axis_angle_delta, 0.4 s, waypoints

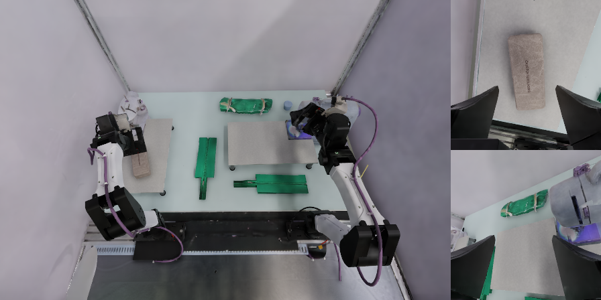R 364 -259 282, 97 13 -21, 0 -86 -51, 87. L 290 420 167, 55 14 -83, 24 -97 0, 87. Camera -183 19 958, 51 2 -86, 0 -100 -2

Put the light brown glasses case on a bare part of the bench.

right position: 0.0 0.0 0.0
left position: 0.8 0.0 -5.7; rotation: -0.08 0.09 0.99 4.3
